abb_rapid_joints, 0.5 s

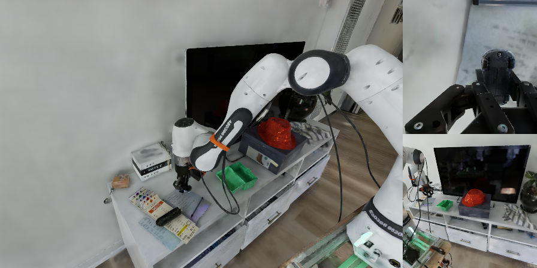R joints 22 54 16 -96 -29 149 18, 400 -519 58, 0 -3 -100, 78 63 -2, 32. Camera 644 51 731, -42 -74 -53, -89 46 5
MoveAbsJ [22.0,53.7,16.0,-95.8,-29.3,148.6,17.9], vmax, fine, tool0;
g_MoveTo 32.1;

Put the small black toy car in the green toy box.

MoveAbsJ [13.0,36.4,17.8,-115.2,-23.3,150.5,22.9], vmax, fine, tool0;
g_MoveTo 0.0;
